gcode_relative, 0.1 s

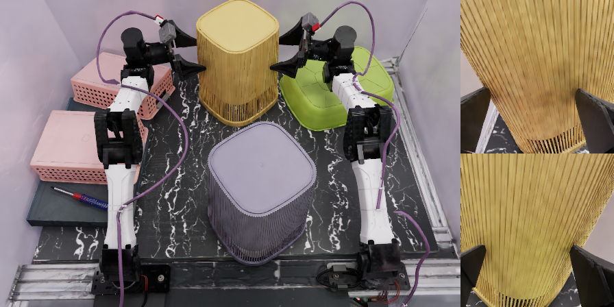R 613 -100 207, 16 99 6, 97 -17 16, 92. L 616 133 207, 20 -98 4, -97 -20 -16, 92. Camera -193 23 952, 52 2 -85, -1 -100 -3

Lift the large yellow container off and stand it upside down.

T1 G91 G1 X0.5 Y-5.1 Z1.8 A0.0 B0.0 C0.0 S91.8
T2 G91 G1 X0.4 Y4.0 Z1.5 A-0.2 B0.0 C0.3 S92.1
